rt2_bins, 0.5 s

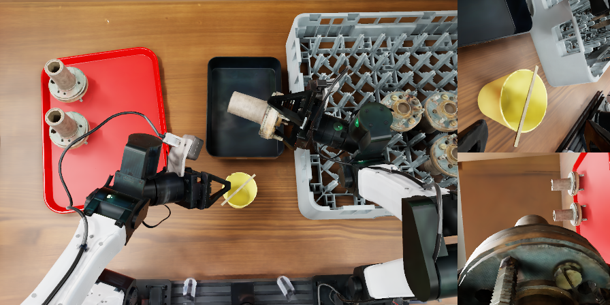R 340 -64 213, 36 93 -2, -5 -1 -100, 93. L 219 54 149, 21 -78 -59, -36 -62 70, 72. Camera 42 30 909, 30 -1 -95, -3 -100 0

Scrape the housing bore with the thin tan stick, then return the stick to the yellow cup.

0 128 128 128 128 128 128 113 111 124 115 189 101 97 185
